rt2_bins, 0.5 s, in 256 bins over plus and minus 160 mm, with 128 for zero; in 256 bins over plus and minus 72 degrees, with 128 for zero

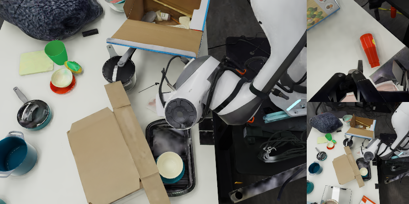R 353 74 79, -17 -57 -81, -76 59 -26, 50. Camera 438 498 854, 6 -46 -89, -100 -7 -3

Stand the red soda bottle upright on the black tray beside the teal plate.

0 125 114 117 124 146 139 112
